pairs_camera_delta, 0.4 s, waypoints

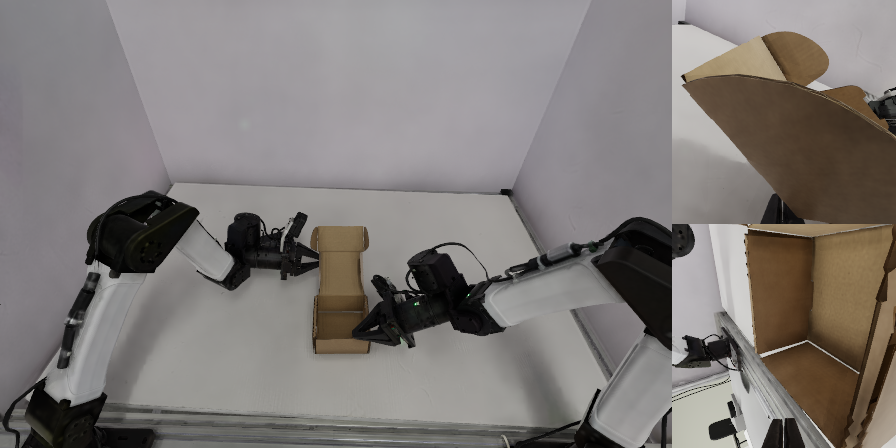R 44 207 665, -87 39 31, 50 66 57, 0. L -35 85 815, 99 8 11, 8 31 -95, 0. Camera 675, 1 -75 -66

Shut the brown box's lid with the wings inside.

R: position x=+0 y=+4 z=+4 rotation rx=+0.0 ry=+0.0 rz=-0.1 | L: position x=+0 y=+0 z=+0
